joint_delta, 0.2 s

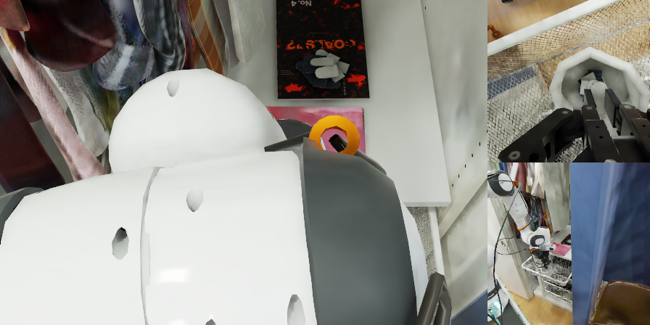R joints 35 33 -16 -138 22 159 4, 406 104 -68, -16 -6 -98, 6 100 -7, 17. Camera 149 61 869, 41 15 -90, 31 -95 -2

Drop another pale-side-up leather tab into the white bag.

R497495500500507505505483
